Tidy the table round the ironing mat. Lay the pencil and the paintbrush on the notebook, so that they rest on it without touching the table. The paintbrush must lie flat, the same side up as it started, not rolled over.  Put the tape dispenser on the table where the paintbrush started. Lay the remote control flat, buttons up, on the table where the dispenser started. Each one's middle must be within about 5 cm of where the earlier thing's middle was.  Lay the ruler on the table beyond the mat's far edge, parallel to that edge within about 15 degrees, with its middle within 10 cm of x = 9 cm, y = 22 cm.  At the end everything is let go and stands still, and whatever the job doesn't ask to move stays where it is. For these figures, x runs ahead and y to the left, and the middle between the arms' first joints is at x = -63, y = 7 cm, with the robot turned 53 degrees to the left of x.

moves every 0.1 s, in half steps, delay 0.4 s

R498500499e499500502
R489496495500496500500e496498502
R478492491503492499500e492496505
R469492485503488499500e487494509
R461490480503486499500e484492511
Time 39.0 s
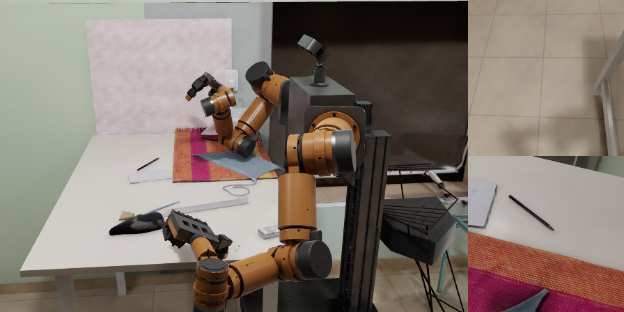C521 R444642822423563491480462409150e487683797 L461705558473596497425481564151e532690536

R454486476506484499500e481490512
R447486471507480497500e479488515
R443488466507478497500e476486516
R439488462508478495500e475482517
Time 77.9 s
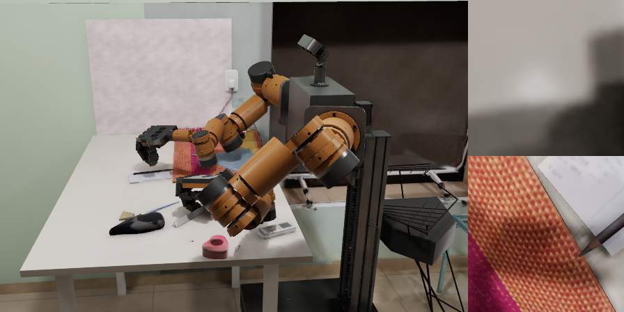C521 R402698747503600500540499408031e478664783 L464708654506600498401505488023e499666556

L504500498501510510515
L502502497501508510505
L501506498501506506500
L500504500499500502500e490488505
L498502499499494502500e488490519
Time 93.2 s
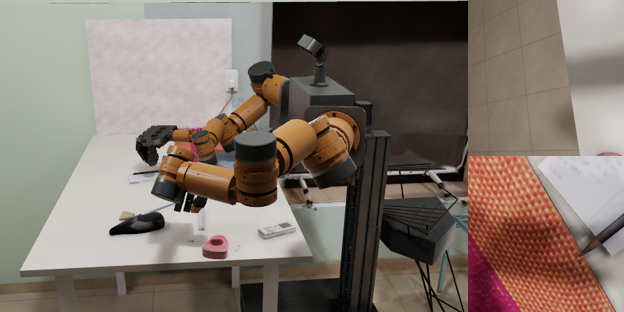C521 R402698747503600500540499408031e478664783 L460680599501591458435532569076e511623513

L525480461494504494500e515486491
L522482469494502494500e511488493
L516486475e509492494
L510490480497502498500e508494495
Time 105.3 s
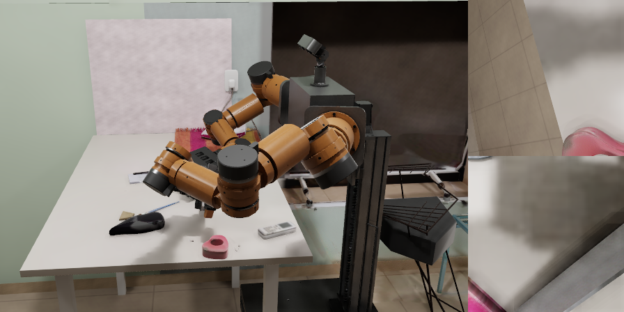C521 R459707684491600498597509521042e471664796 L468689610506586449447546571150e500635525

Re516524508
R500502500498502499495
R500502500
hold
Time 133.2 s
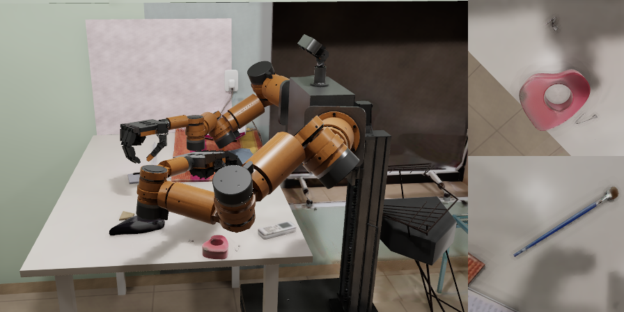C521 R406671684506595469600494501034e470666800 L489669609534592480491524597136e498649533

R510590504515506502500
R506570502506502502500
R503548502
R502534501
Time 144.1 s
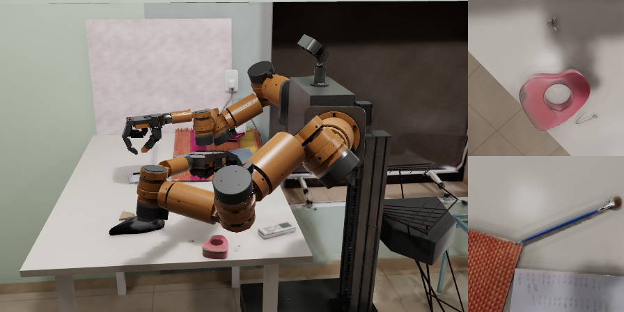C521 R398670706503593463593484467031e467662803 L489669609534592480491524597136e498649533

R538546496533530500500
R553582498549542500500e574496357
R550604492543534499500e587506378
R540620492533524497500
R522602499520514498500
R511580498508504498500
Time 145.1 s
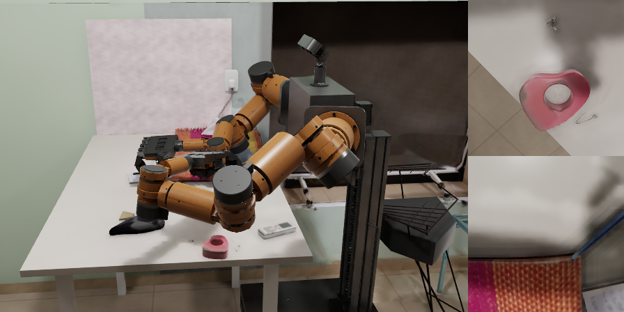C521 R409698707497600503576504435031e487663772 L489669609534592480491524597136e498649533

R495510504500500500493
R496510502500500500494
R499510502500500500493
R499508502500500500493e494492498
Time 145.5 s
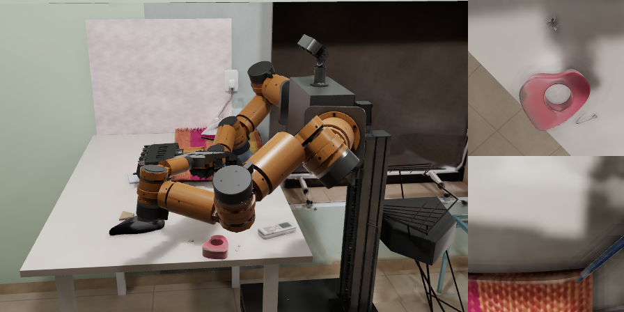C521 R409707707498600504576504435026e489664771 L489669609534592480491524597136e498649533

Re492490497
hold
hold
hold
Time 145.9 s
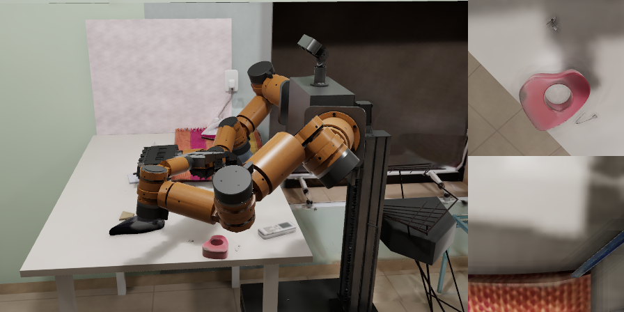C521 R409709708498600503576504435012e490665771 L489669609534592480491524597136e498649533

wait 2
R500494500
R500490500
R500484500
R500478500
R500486500
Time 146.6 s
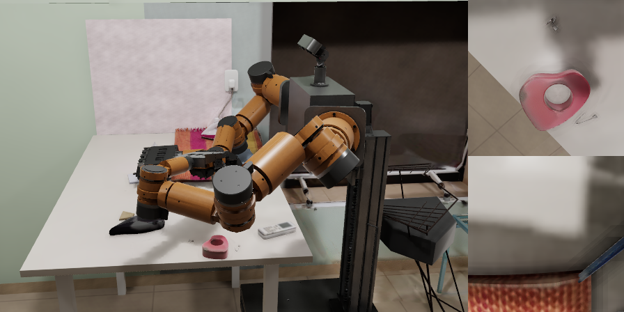C521 R409709708498600504576504435012e489664771 L489669609534592480491524597136e498649533

hold
hold
hold
hold
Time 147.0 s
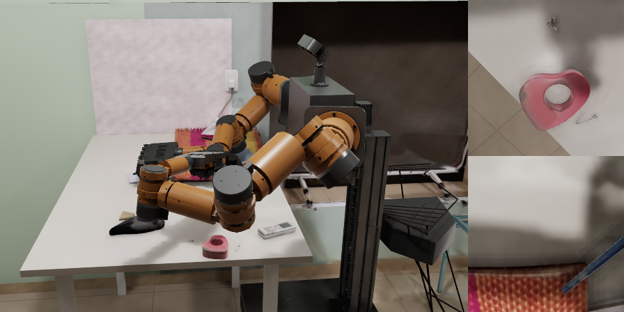C521 R409706708498600504576504435012e487663772 L489669609534592480491524597136e498649533

R500500504500502500500
R500500507
R499500509500504500500
R497500512
R499500513500504500500
R498502518
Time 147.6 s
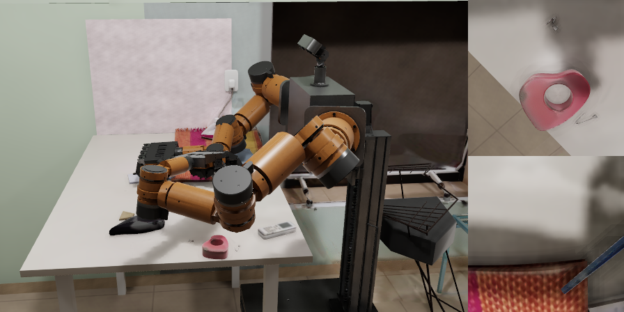C521 R409706708498600504575504434012e487663772 L489669609534592480491524597136e498649533

R498500518500504500500
R497500519500506500500
R498500518
R498500518500504500500
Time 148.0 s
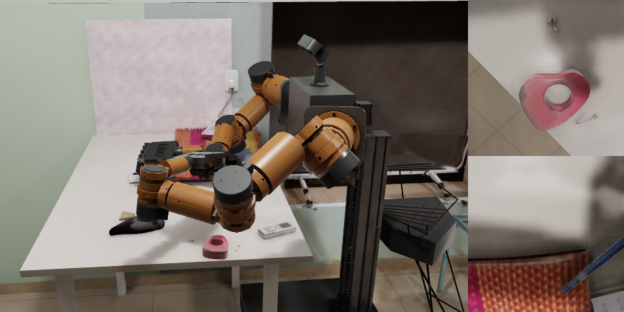C521 R408706711498600504574504432012e486663773 L489669609534592480491524597136e498649533

R497502517
R498502515500504500500
R498500518
R498500518500504500500
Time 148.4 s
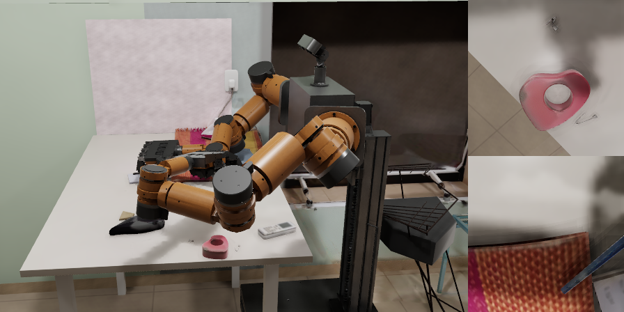C521 R408705715498600504571504430012e484664775 L489669609534592480491524597136e498649533

R497500519500506500500
R498500518
R498500515500504500500
R497500517
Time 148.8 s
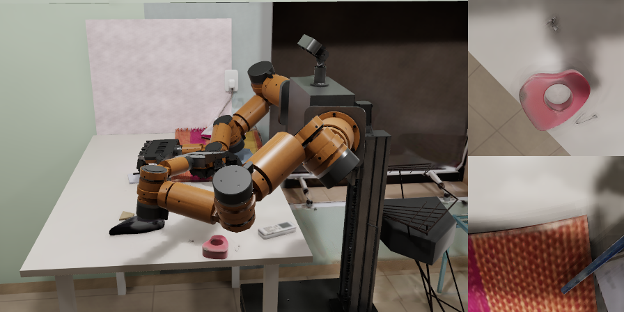C521 R408706719498600504569504428012e483664777 L489669609534592480491524597136e498649533

R498500518500504500500
R498502518500506500500
R499502516500506500500
R499500516500506500500
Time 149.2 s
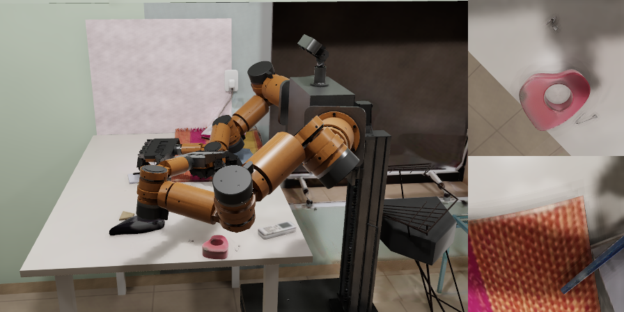C521 R407706722498600504567504426012e482665778 L489669609534592480491524597136e498649533

R498500518500506500500
R498500518500506500500
R499500516500508500500
R502500515500510500500
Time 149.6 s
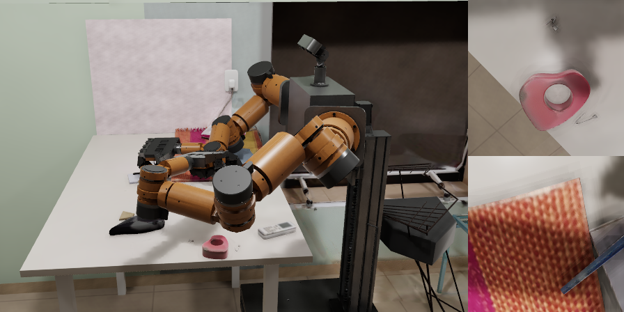C521 R407706726498600504564505423012e482665779 L489669609534592480491524597136e498649533

R502500515500512500500
R502500515500512500500
R503500514500512500500
R504500512500510500500
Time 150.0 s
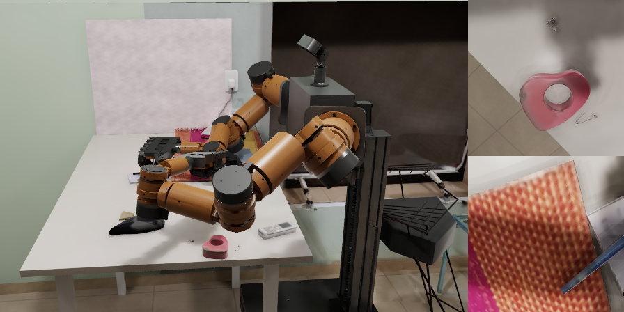C521 R407706730498600505559505419012e482665779 L489669609534592480491524597136e498649533

R502500511500508500500
R501502510
R499502509500504500500e493494500
R500508504e496494500
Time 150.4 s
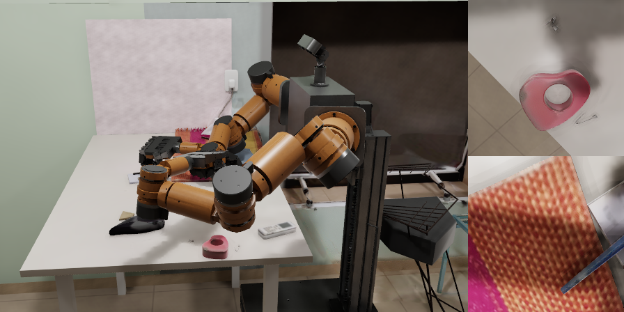C521 R407706733499600505552505415012e484665776 L489669609534592480491524597136e498649533

R499508502
R500506500
hold
hold
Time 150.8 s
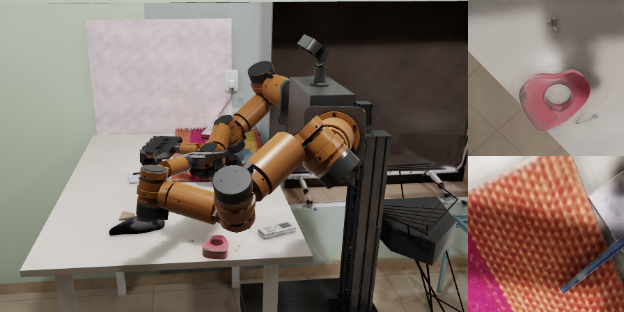C521 R407706735499600505548504413012e484664776 L489669609534592480491524597136e498649533

hold
hold
R500498500500500500506
R501498498500500500506
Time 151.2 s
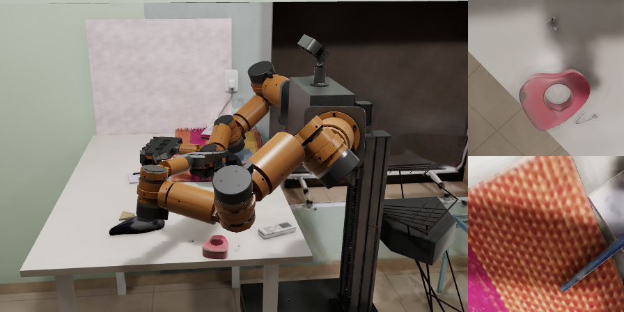C521 R407707736499600505548505412012e484664775 L489669609534592480491524597136e498649533

R501494498500500500506
R501490498500500500505
R500484500
R500478500
R498458499500500500512
R496442500500500500512
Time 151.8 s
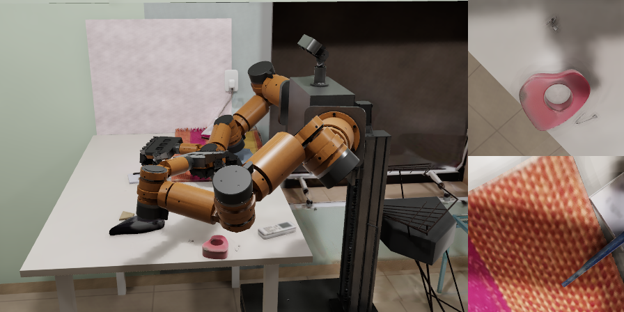C521 R407706735499600505548505412022e484663775 L489669609534592480491524597136e498649533

R487424501497500505522
R481414504495498508518
R471414508493498512505
R463414510491500514500
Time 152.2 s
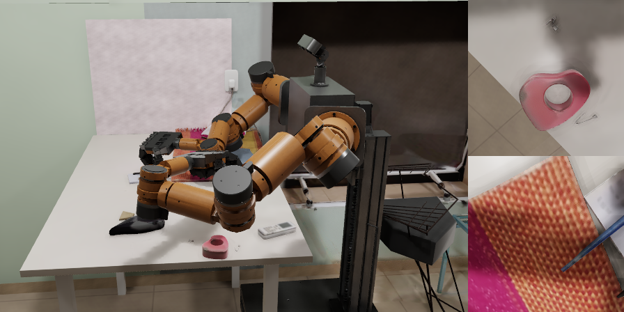C521 R407700735499600505548505412033e481661776 L489669609534592480491524597136e498649533

R458418511492500516500
R454422513489500517500
R447430516487500520500
R442438517488500523500
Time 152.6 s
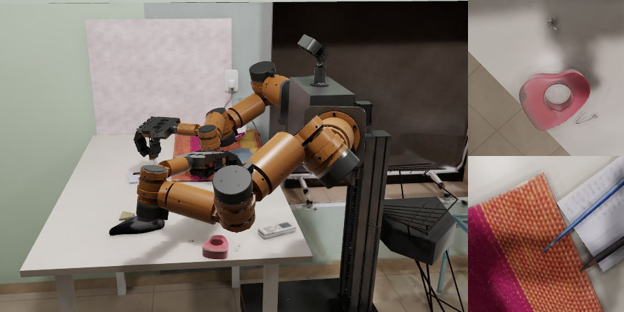C521 R402682736492600501549505413052e474655779 L489669609534592480491524597136e498649533

R452458517491500518500
R461476513491500514500
R480488509496500507500
R495498504
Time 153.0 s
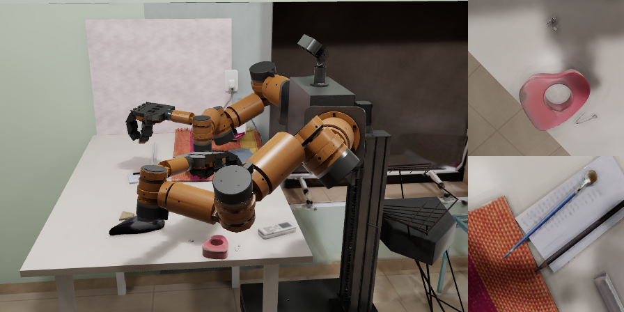C521 R393667739480598494548505413052e471654782 L489669609534592480491524597136e498649533

R500500500
hold
hold
L492502483502498504500
